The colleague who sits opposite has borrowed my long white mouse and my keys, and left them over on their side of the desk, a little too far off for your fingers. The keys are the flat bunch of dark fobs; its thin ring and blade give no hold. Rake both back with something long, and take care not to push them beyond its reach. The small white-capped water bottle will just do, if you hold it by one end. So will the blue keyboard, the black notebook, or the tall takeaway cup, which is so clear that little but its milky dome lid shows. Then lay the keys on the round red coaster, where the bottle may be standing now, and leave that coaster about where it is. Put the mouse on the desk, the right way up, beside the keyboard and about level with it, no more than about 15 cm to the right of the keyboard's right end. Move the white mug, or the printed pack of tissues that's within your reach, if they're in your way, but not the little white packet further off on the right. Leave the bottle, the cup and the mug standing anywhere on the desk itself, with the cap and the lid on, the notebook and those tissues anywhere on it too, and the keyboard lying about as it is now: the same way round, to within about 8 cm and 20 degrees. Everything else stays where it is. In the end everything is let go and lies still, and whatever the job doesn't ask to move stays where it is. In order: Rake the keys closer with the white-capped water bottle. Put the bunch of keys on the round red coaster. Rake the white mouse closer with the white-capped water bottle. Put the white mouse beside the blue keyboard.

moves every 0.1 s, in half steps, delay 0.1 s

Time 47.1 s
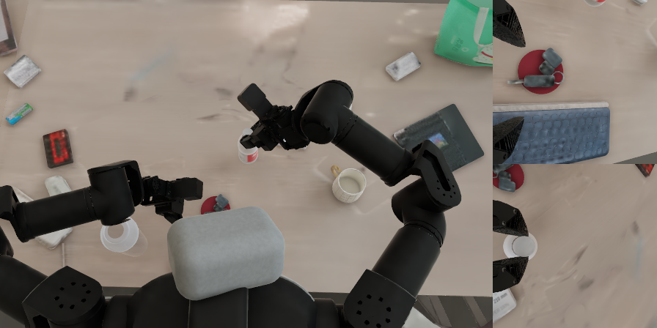C569 R498772373462587532564499576028e584709308 L468801327550586499498500400093e369713288

hold
hold
R499516502
R500532500
R501534496
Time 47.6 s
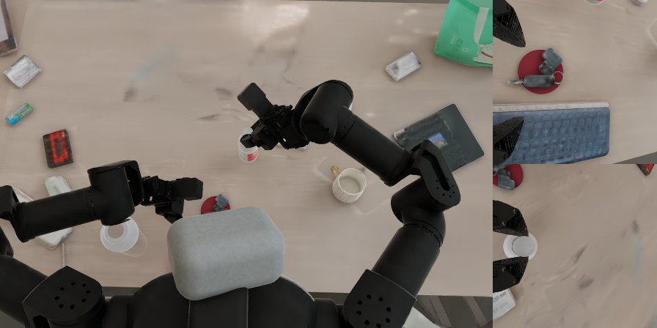C569 R498773373462587533565499576028e584709308 L468801327550586499498500400093e369713288

R499526494
R500514497
R500512497
R500508497500500500528
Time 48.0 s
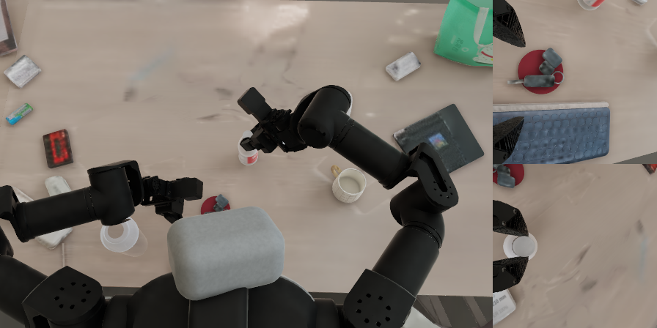C569 R498777373463587533564499576028e584711308 L468801327550586499498500400093e369713288

R501504498500500500528e504492501
R500502500500500500524e503490502
R501502498500500500511
hold
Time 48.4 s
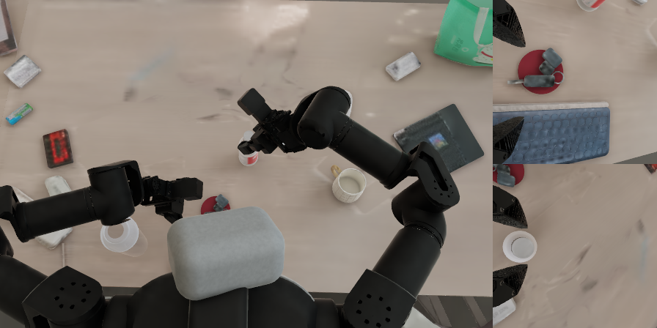C569 R498778373463587533565499576052e584710308 L468801327550586499498500400093e369713288

R500502497
hold
hold
R507484490500500500538
R515468486500500500538
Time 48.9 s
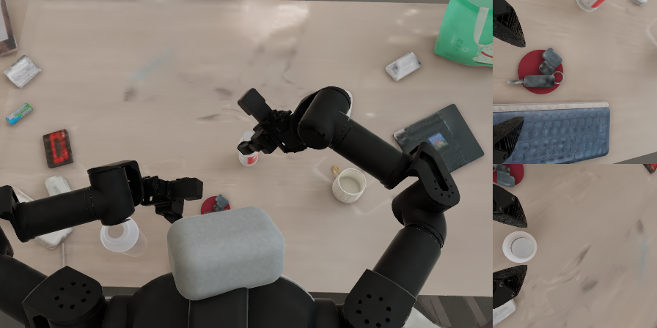C569 R498778372462587533565499576057e585710307 L468801327550586499498500400093e369713288

R518456489501500498530
R519452492501500498514
R511468496
R505486504
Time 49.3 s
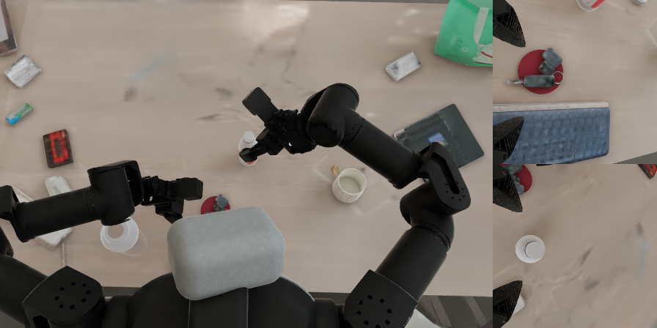C569 R501771369463587532564499576092e587707306 L468801327550586499498500400093e369713288

hold
hold
R502496514503504502500e501504498
R504490548508512506500e495518496
R513486592514526511500e486536495
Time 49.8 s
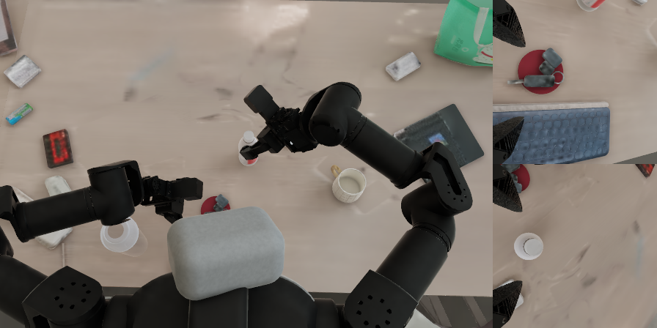C569 R502769372463586535566498575093e587708306 L468801327550586499498500400093e369713288

R531486626518538516500e482554491
R563496640518548519500e478568483
R603516640514560518500e475576476
R644550618508568516500e473580470
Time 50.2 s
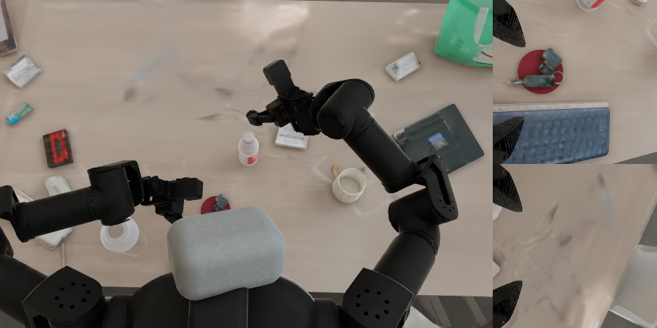C569 R512766399468576557585497552093e584719304 L468801327550586499498500400093e369713288

R678586586502570511500e473580460
R699620541492570507500e475576454
R696638499486564505500e479568452
R674638465486554502500e482556454
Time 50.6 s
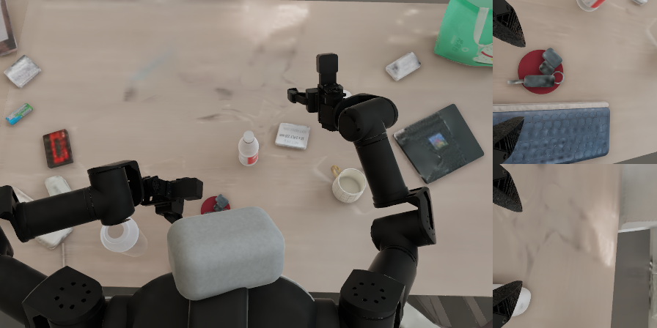C569 R549783415496574567600501505093e579733296 L468801327550586499498500400093e369713288

R636618452486542499500e487544460
R579578462490526500500e491526476
R529530484496510502500e496510489
R505506496
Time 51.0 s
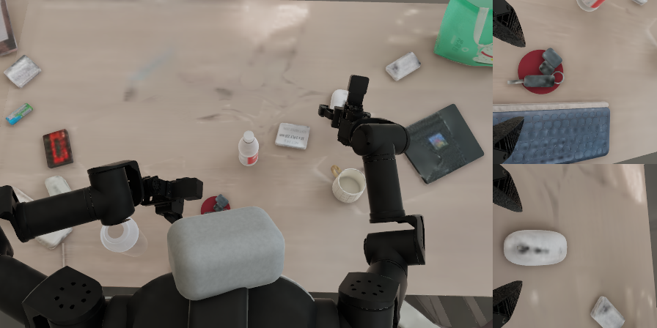C569 R573803408512579560598500480092e576741290 L468801327550586499498500400093e369713288

hold
hold
hold
R501514508
R504524518
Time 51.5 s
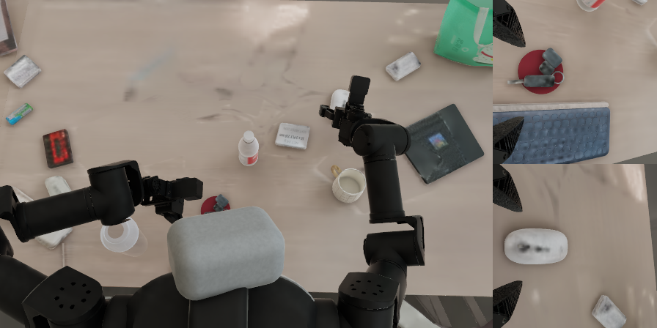C569 R573803408512579560598501480092e576741290 L468801327550586499498500400093e369713288

R505534526
R505540534
R505546534
R504542531
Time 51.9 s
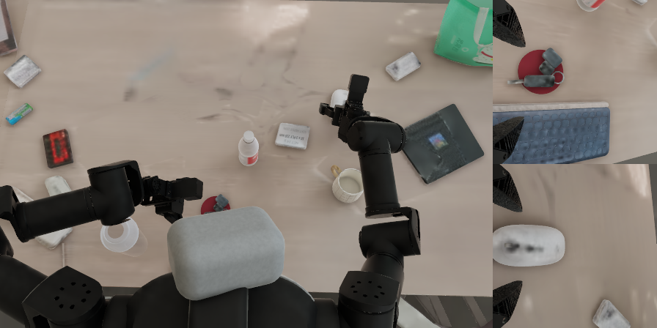C569 R575811414512579560598501480092e573739295 L468801327550586499498500400093e369713288

R504524518
R503514512
R502514517
R500512510500498500460
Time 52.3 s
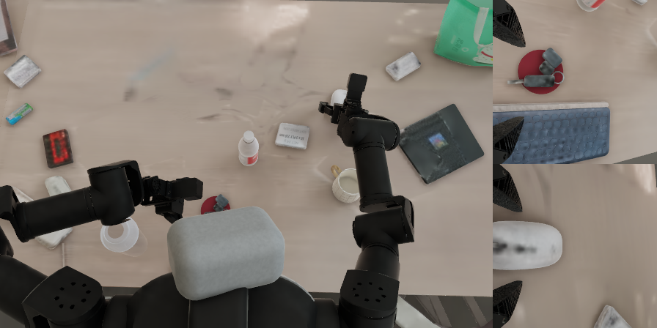C569 R575816418512579560598501480092e569736300 L468801327550586499498500400093e369713288

R500502503501498498460
R502498501501500498460
R502500501500500500460
R501502498498500499460
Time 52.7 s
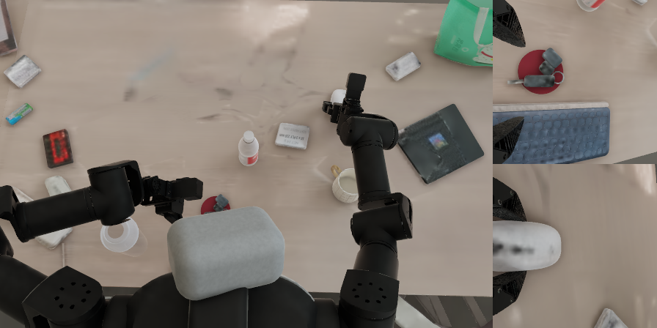C569 R575817419511579560598501480064e568735301 L468801327550586499498500400093e369713288

R503502500498500499460
R500500500500500500460
R500488500
R498476499
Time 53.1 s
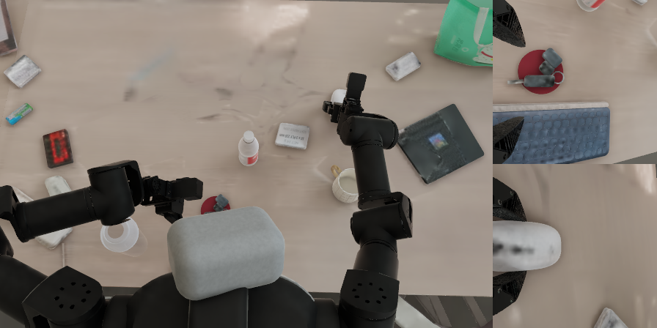C569 R575817418512579560598500480064e569734301 L468801327550586499498500400093e369713288

R500462503
R502454504
R501468506
R501486506
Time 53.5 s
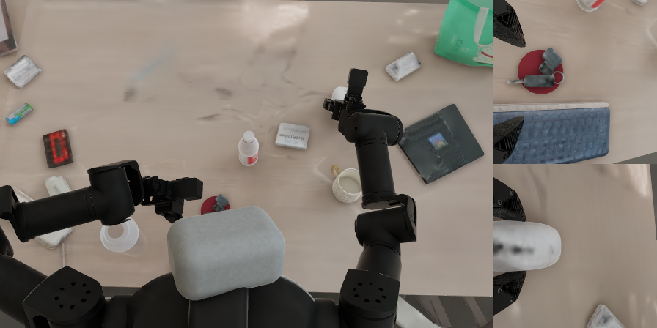C569 R575811418512579560598500480064e571735300 L468801327550586499498500400093e369713288

hold
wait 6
R505494504502500497490e503500500
R511484508504498491490e508500496
R521470516510496483490e517500490
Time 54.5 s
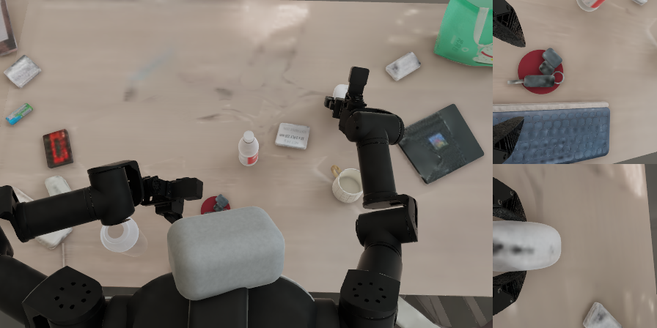C569 R576809419513578561598499480064e572735300 L468801327550586499498500400093e369713288

R522454521517492478490e526502482
R514446518519488472490e534504475
R499444512521484468490e540502470
R474448501524480468490e548500463
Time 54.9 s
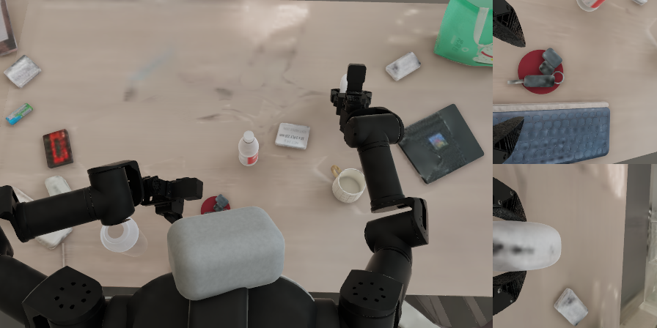C569 R580798423522567571598484485064e577735296 L468801327550586499498500400093e369713288

R450462480523476470490e551498458
R422482454518470473490e555496454
R402504424513468480490e556492449
R389526392510468487490e556488445
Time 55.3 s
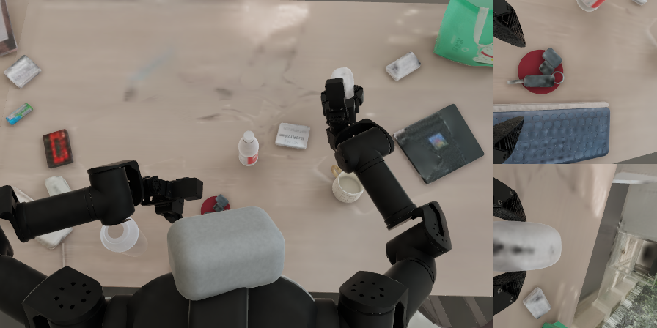C569 R569789418520549585594466497064e588734287 L468801327550586499498500400093e369713288

R382550357502468494490e556482442
R387566323494470501490e556478439
R398570296487476508490e554472438
R415568276480482513490e551466438
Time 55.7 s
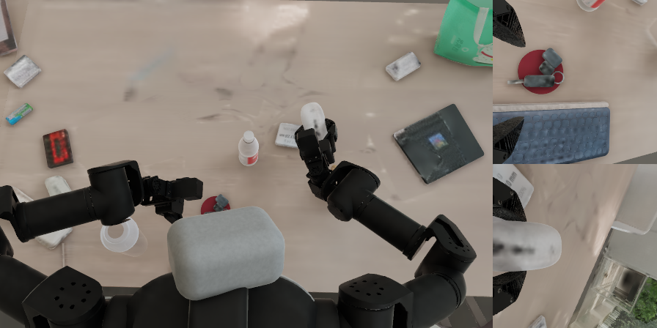C569 R547797389504547588592464515064e600730275 L468801327550586499498500400093e369713288

R431556268474486518490e547462440
R451544268470494520490e543458442
R468524279468502519490e538458446
R477512293466506519490e532458451
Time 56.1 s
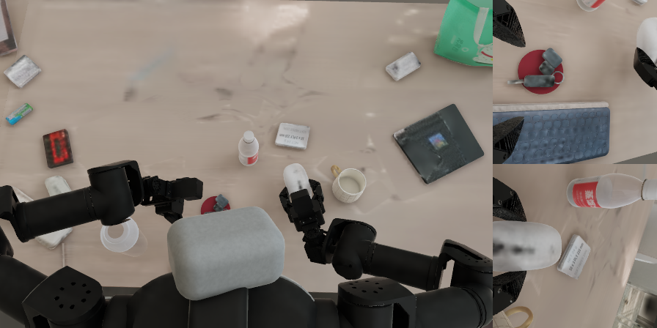C569 R535806343492561579595480525064e609722264 L468801327550586499498500400093e369713288

R487498320467510518490e527460458
R494490351472512514490e519464464
R496486382476512512490e516470472
R499490414481510508490e510478480
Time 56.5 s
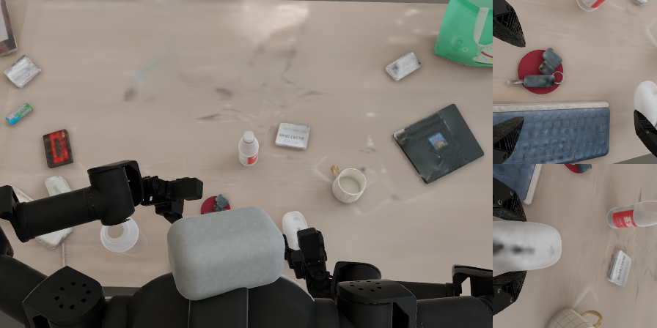C569 R532805310490575566598496520064e614714256 L468801327550586499498500400093e369713288

R500492450489506504490e507486488
R501498478e502494494
R500500493
hold
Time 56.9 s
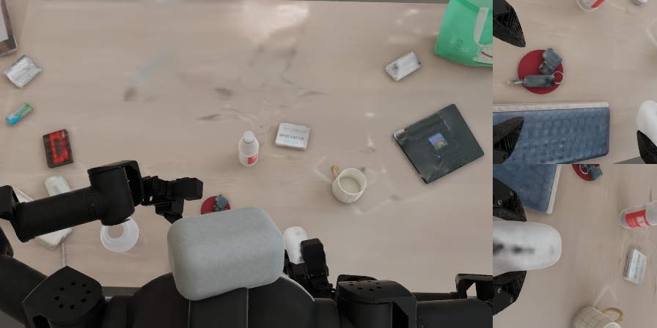C569 R532803301490579561599500516064e615712253 L468801327550586499498500400093e369713288

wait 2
R498530499
R500560497
R504576495
R504554495
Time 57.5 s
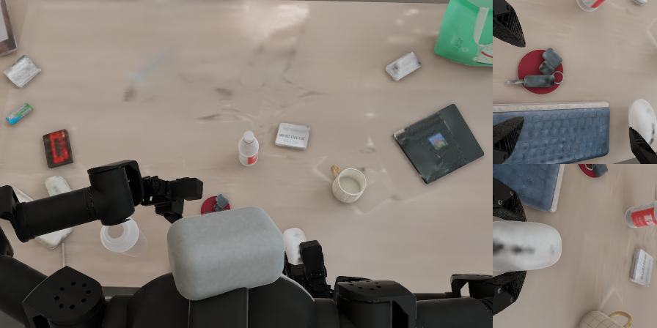C569 R532810301490579561599501516064e614716254 L468801327550586499498500400093e369713288

R502532497
R501516498
R501512498
R498506499500500500520
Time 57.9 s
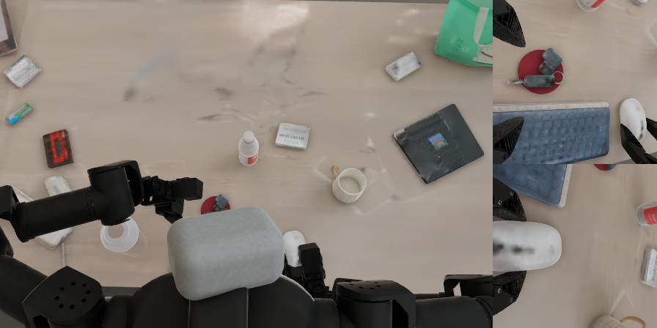C569 R532816301490579561599500516064e612719255 L468801327550586499498500400093e369713288

R498504499498500499520
R501504498498500499517
R500502500500498500509
hold
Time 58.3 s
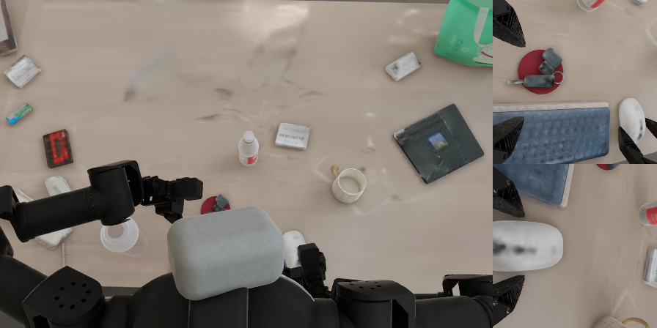C569 R532817300490579560599500516081e612720255 L468801327550586499498500400093e369713288

hold
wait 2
R503480500
R503460500
R499446492500500500510
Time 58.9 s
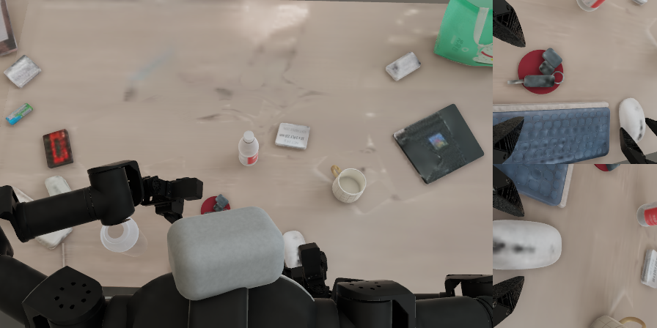C569 R533815300490579560599500517082e613718254 L468801327550586499498500400093e369713288

R500442483500502500510
R500438477500500503508
R499440474
R499466482
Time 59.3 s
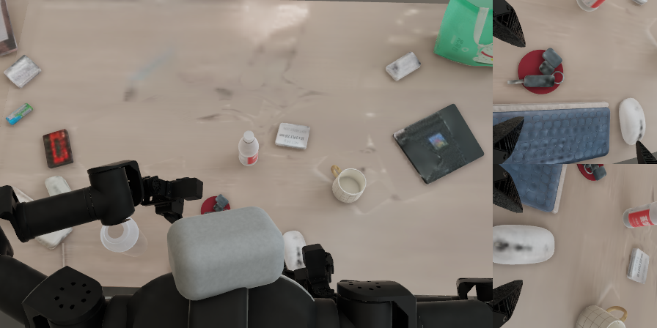C569 R533803298490579561599500517091e616711252 L468801327550586499498500400093e369713288

R496490492
hold
hold
hold
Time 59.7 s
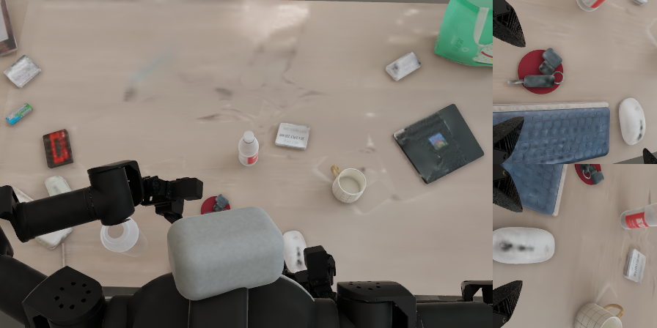C569 R533800296490579561599500517092e617708251 L468801327550586499498500400093e369713288

hold
hold
hold
hold
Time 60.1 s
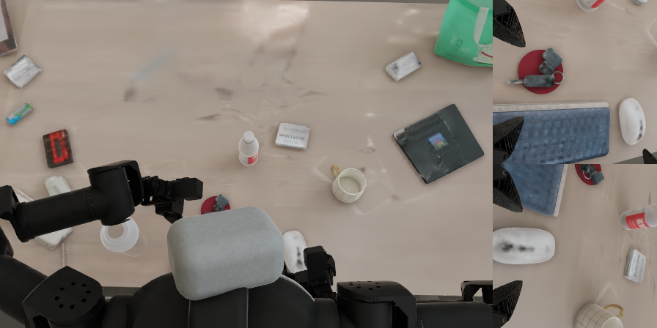C569 R533800296489579561599500517092e617708251 L468801327550586499498500400093e369713288

hold
hold
hold
hold
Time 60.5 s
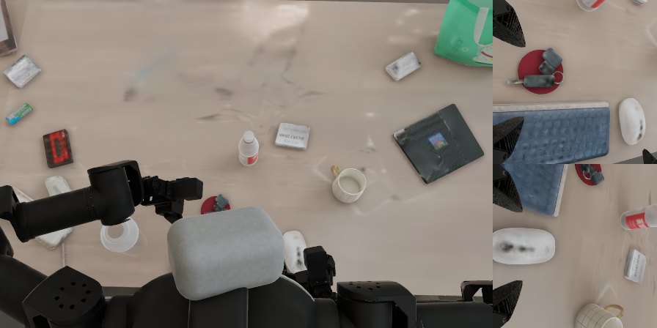C569 R533800296489579561599500517092e617708251 L468801327550586499498500400093e369713288

hold
hold
hold
hold
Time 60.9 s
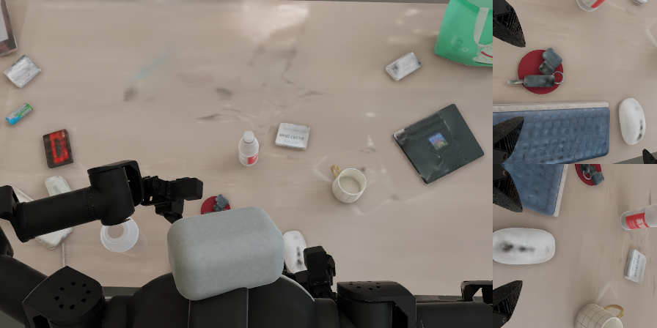C569 R533800296489579561599500517092e617708251 L468801327550586499498500400093e369713288

done
